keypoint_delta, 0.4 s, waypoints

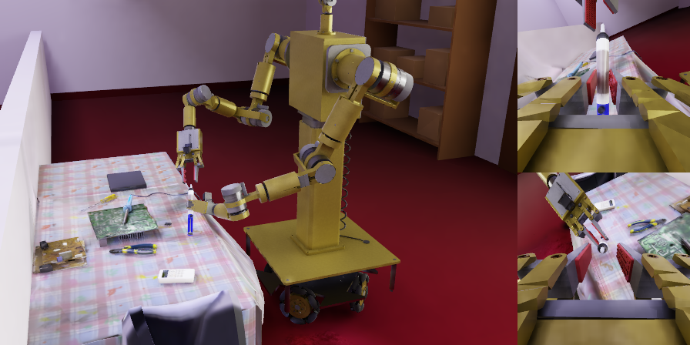R -258 710 1876, 6 70 -71, -98 16 7, 37. L -242 782 1796, -52 26 81, 83 36 42, 18. Base. Camera 907, 0 34 94, 100 0 0

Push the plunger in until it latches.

R515499495458519516530501504 L501485507454518462486534470 B500500500
